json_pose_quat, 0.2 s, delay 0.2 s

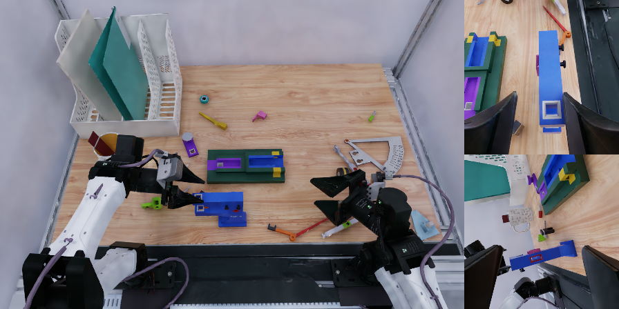R 176 -173 132, 79 52 -32, -22 -24 -94, 83. L 162 133 180, 1 -98 -22, -100 1 -6, 43. Camera -200 51 920, 53 0 -85, -1 -100 -1
{"right": {"position": [0.176, -0.173, 0.132], "rotation": [0.502, -0.732, 0.355, -0.294], "gripper": 0.083}, "left": {"position": [0.162, 0.133, 0.180], "rotation": [0.428, 0.536, -0.566, 0.457], "gripper": 0.043}}

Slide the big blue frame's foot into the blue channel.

{"left": {"position": [0.156, 0.130, 0.168], "rotation": [0.431, 0.559, -0.558, 0.436]}}
